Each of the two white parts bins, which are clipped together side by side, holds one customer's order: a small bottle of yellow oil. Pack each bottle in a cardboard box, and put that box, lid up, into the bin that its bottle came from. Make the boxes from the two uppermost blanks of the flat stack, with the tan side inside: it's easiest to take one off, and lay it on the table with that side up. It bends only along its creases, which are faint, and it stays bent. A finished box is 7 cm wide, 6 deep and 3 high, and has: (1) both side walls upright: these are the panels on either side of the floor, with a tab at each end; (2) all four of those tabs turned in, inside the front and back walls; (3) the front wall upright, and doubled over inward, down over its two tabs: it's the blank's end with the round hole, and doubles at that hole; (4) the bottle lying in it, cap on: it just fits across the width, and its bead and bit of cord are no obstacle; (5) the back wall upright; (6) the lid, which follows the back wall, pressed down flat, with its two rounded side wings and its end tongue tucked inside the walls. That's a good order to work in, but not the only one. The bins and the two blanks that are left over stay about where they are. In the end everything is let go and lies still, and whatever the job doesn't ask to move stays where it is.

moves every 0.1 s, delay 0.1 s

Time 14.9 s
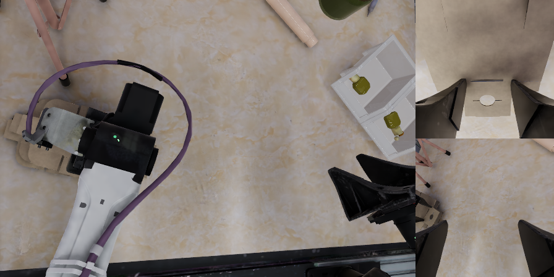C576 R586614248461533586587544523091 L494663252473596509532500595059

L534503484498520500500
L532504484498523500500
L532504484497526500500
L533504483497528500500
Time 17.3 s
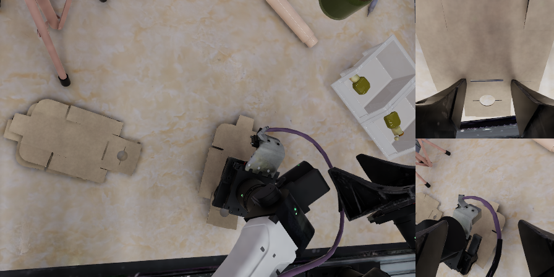C576 R586614248461533586587544523091 L552669231503598520596503471059

L505514496503503497500
L505508496503502497500
L505503498503502497500
L504502497502502498500
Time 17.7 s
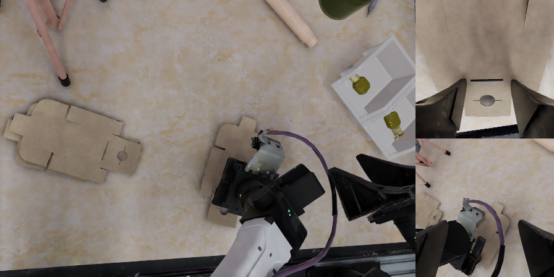C576 R586614248461533586587544523091 L553673231506597522595501468059

L502501497
L501500496501501499514
L501500496501501500505
L500500496
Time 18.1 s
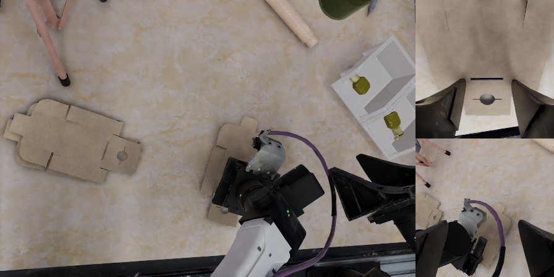C576 R586614248461533586587544523091 L554673230507597522595501468065

L501498498501500500494
L500498499
L499497501
L499497501
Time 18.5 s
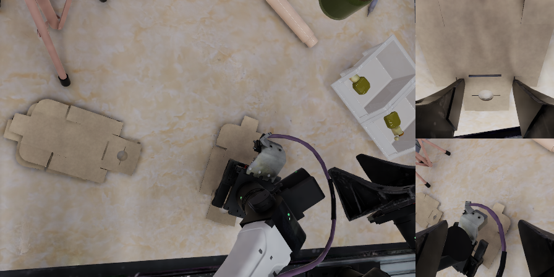C576 R586614248461533586587544523091 L554674230507597522594501467063

L500493500501500499500
L500488500502500498500
L500482500503500498500
L500478499503500498500
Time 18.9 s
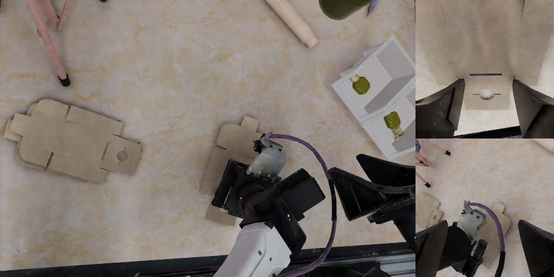C576 R586614248461533586587544523091 L554672230507597524594501467063

L499483498
L498490498
L497494495504499499500
L496495491508499498500
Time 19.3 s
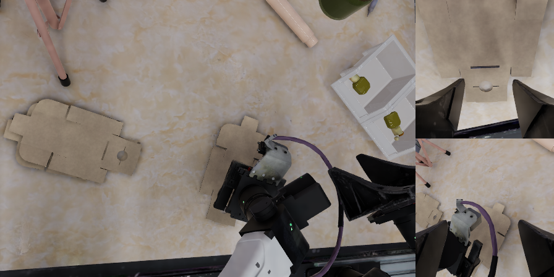C576 R586614248461533586587544523091 L554668230509596526594500466063

L494493485515499495500
L497490483521499491500
L500492486524498489506
L504495492523496488506
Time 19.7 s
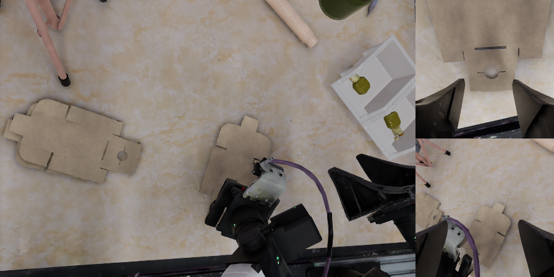C576 R586614248461533586587544523091 L550668222511592537593503463064

L507499499520495489505
L507500504516494490500
L506499505513495491506
L506497503512495492505
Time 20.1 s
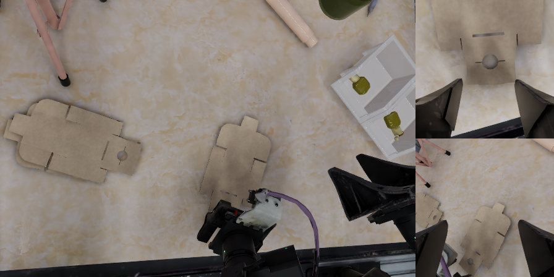C576 R586614248461533586587544523091 L548669218517583552593504463070

L506497501511496492500
L505498499511497493500
L503500499511497493500
L503498501509496494500
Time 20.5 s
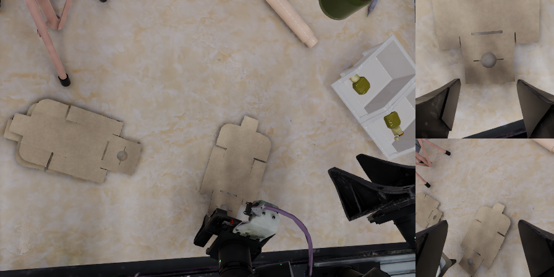C576 R586614248461533586587544523091 L548669216521577560593503463074

L505497503507496494500
L506495506504496495500
L505496506503497496500
L503497504502497497500
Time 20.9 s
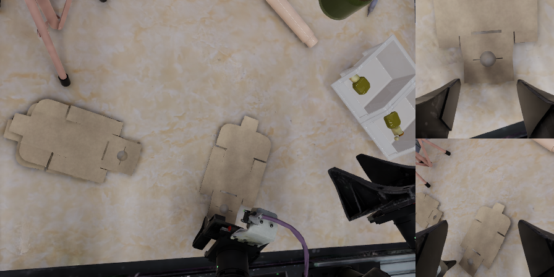C576 R586614248461533586587544523091 L549669216522573564593503464074

L503498504502497498500
L502498503501498498500
L501499502
hold
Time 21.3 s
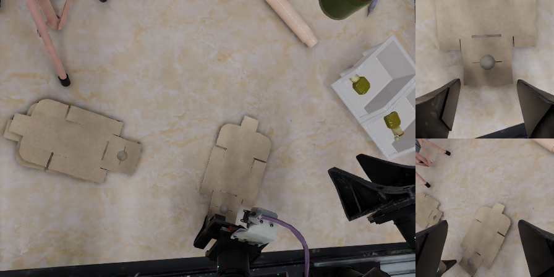C576 R586614248461533586587544523091 L549669217523572566594502466074

hold
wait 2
L499505502500499501500
L499509503500498501500
L499510503
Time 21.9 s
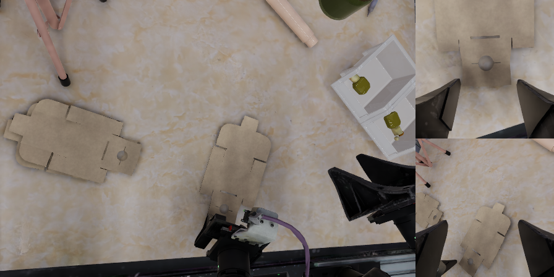C576 R586614248461533586587544523091 L550668217523571566594500466074

L498513503
L497516502499498502500
L496518503499498502500
L497518502499498502500
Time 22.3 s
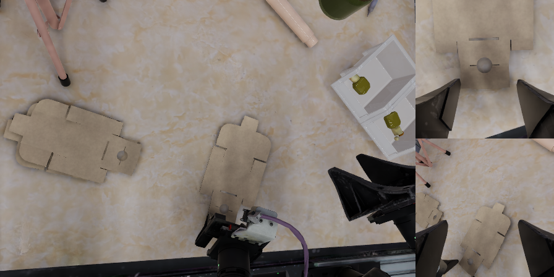C576 R586614248461533586587544523091 L550670217523571567595499467074

L497518502
L498516501
L497513501
L497510501
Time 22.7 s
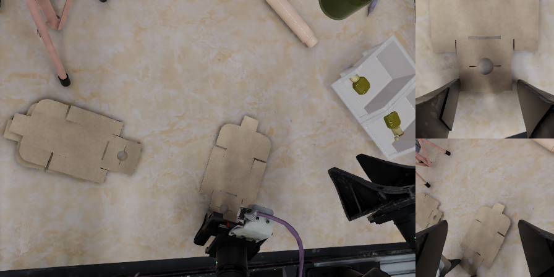C576 R586614248461533586587544523091 L550673218523571567595499468074

L497509501
L497509501
L496509501500500503500
L496508501500500503500
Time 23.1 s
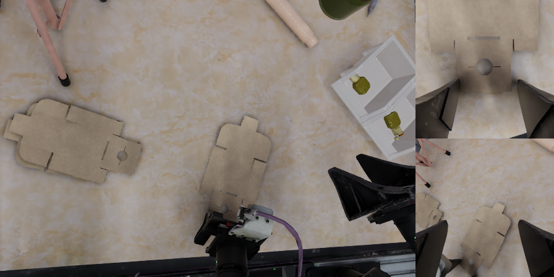C576 R586614248461533586587544523091 L550673218523571567595499469074

L496507500
L496507499498500503500
L496507498498501503500
L496507497498501503500
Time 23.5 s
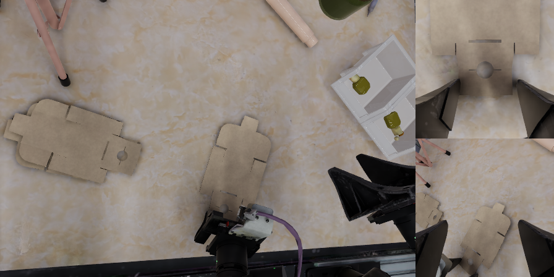C576 R586614248461533586587544523091 L550673219522570568595499470074

L496507497497501503500
L496507497497501503500
L496506496497501503500
R497499495 L496506496497501503491
R495498491 L496506496497501503491
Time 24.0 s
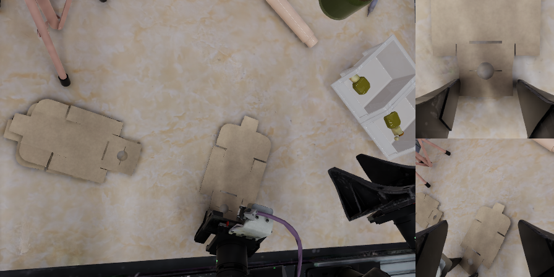C576 R586614248461533586587544523091 L550673219522569569595500470073

R491500482497499501487 L496506496497501503483
R491503477495501501487 L497506495497502503489
R492516476488501503480 L497506495497502503483
R493528476482501504489 L497506494497502503490
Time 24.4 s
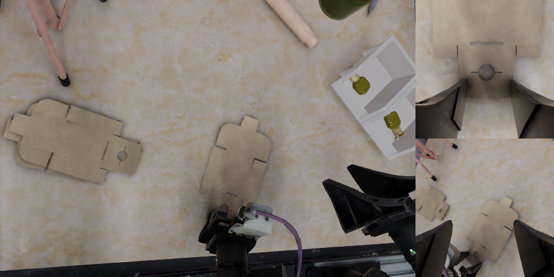C576 R581614242456534583585545526077 L550673219522569569596500470055

R496541480476501505481 L497502494495502503492
R496549481473500505488 L497498495493502504493
R496544485478499504492 L497497495493502504493
R496549485477498504488 L498487495489502505493
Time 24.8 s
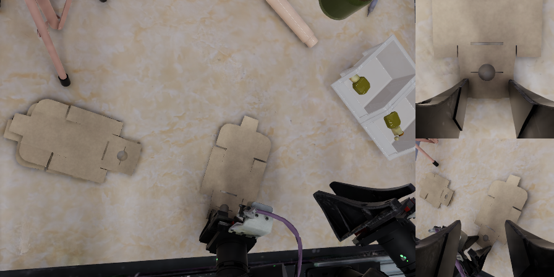C576 R579621237454545576583554518057 L550673219521571568596499470053

R496550485476497505488 L498477495487502506490
R497540488480497505491 L500475496488502505490
R497544488478497505487 L503467497488502503490
R495545487477496506488 L505462498488502502490
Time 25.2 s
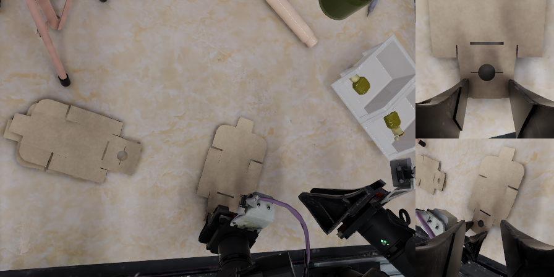C576 R578634234451559564580560507042 L548671219515581557596503471053

R496539489481497505492 L507463499490502500490
R496541489480496506488 L507462500491502500490
R495539490480495508488 L504465497490503501490
R496532494484496507492 L504469498493503501490
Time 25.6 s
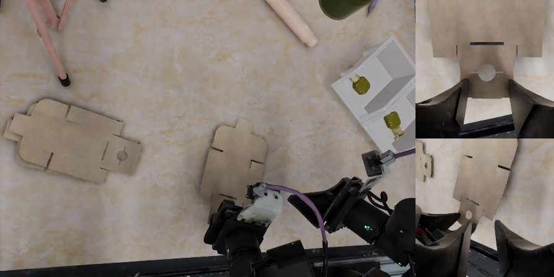C576 R578645232448568551578562497028 L548664219512587548596502472053

R495535492482496507489 L506476499496503500490
R494530492484496508489 L504484498499503500490
R495527494486497507492 L505488499500503499490
R496527493486497506494 L508485501501503497490
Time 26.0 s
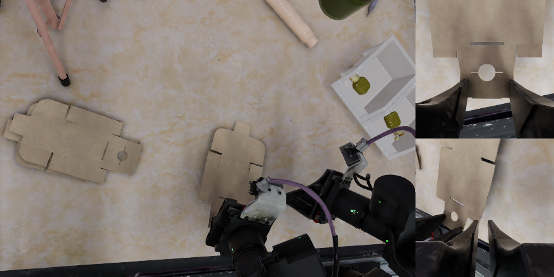C576 R577656230444574537575564487014 L547661218509590542596504472053

R496521493489497506495 L510483503502503495490
R497518495490497506500 L511483503503503495490
R499517494491498505500 L511484504503502495490
R499512494493498504500 L508487503503502496490
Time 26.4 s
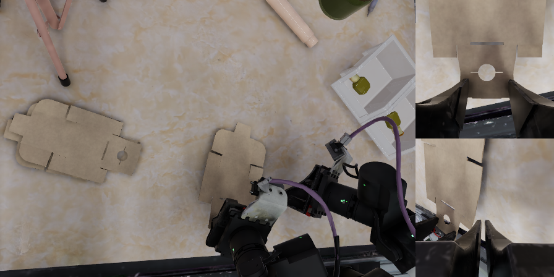C576 R577662230440575528573566481006 L548660218510590542595503470053

R499511494494498503494 L505490502502501497490
R500510494494498503494 L502493501
R501513494494498503500 L502494501
R501513494493498503500 L502496501
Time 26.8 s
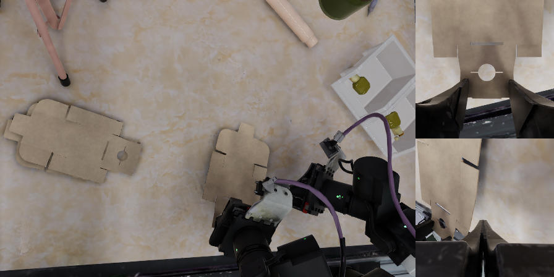C576 R576665230438575524572566478000 L549658219512590543595502469053

R501512493494498503500 L501498501
R501509493495498502500
R501506493497498502500
R501504493498498501500
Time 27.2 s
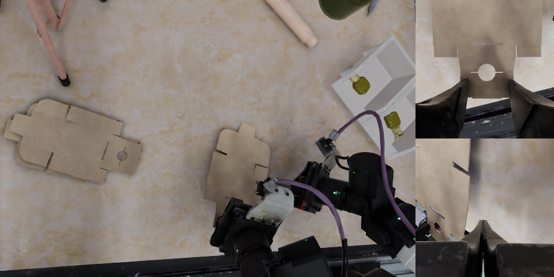C576 R576667230437575521571566475000 L549657219513589543595501469053

R501505493
R502505493498498501500
R502505493498498501500
R502505493
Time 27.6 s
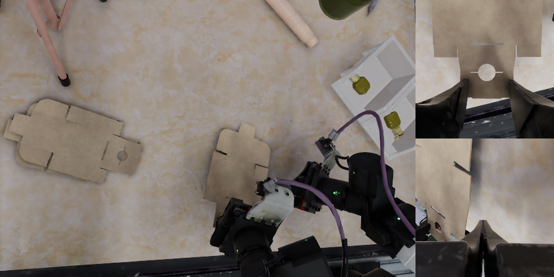C576 R576667229436574521570567476000 L549657219513589543595501469053

R501503496
R500501498
hold
hold
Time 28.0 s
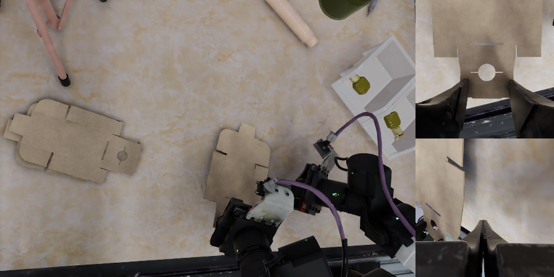C576 R576668228436574519570567476000 L549657219513589543595501469053

hold
R495499501
R489498502
R481497503
R475495506
R479493509
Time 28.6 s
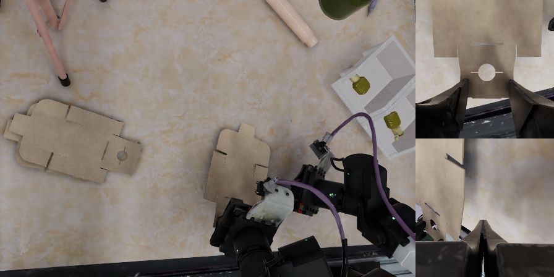C576 R574669227435574516571567476000 L549657219513589543595501469053

R485491513502503499500
R491488516503504500500
R492487515503503499500
R491483515503503499500
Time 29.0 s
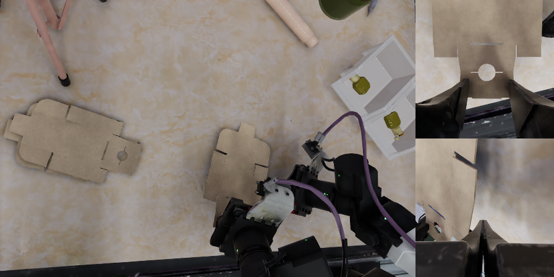C576 R570668227435575516571566475000 L549657219513589543595501469052

R490479515502502499500
R489478514
R488479513
R488483510 L501501498
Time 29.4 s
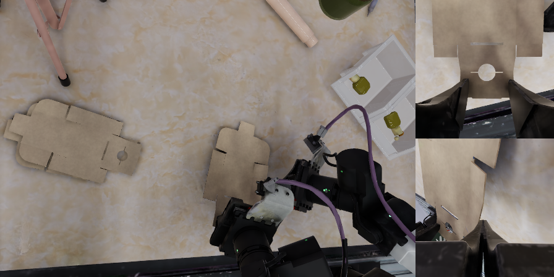C576 R568664230435574518570567477000 L549657219512589544595502470052

R489488508 L501501498
R491491506 L501501498
R492492506 L501501498
R494493506
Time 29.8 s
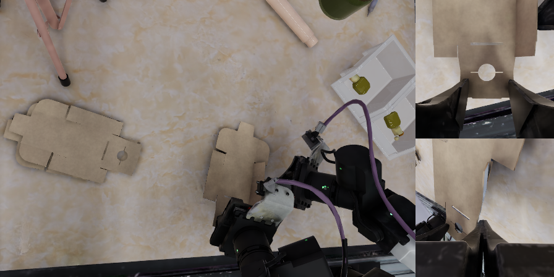C576 R566662232435574517570567477000 L549657219512589544595502470052

R495493506
R495493506
R495493506
R495493506
